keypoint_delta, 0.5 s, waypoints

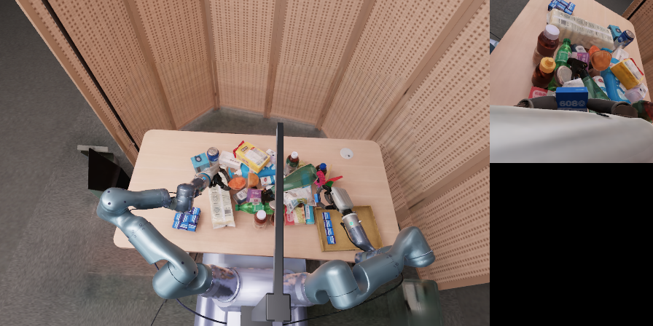R 324 1066 455, -82 55 16, -9 -40 91, 31, tips -26 95 111, -45 125 133, -46 75 91, -54 66 72, -70 68 55. L -65 1026 501, 77 61 -18, -10 39 92, 51, tips -3 88 124, 12 133 140, 18 75 88, 38 80 89, 57 85 83. Camera 1308, 0 86 51, 100 -1 0

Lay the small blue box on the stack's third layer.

R368520529450369502463373459t500500500r500500500 L583537475551428508549370533t500501499i500499500r500500500l500500500
